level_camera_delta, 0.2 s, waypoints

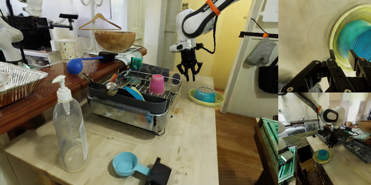R 298 303 808, 24 96 -12, 81 -27 -52, 27. Camera 396, 2 44 90, 100 -4 0

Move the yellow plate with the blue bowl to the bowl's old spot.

R494440501498501502541
